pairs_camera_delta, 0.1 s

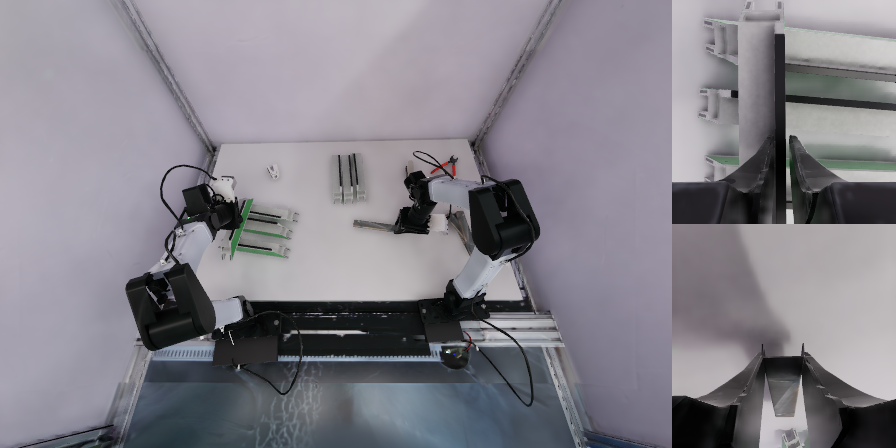R 223 15 929, -4 52 85, -19 84 -52, 26. L -323 -20 872, 11 -27 95, 99 7 -10, 7. Camera 852, -3 -49 -87

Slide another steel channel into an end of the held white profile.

R: position x=+0 y=-15 z=-16 rotation rx=+2.0 ry=+0.1 rz=+0.4 grip=-26 | L: position x=+0 y=-21 z=-16 rotation rx=+4.7 ry=+0.5 rz=+0.7 grip=-7
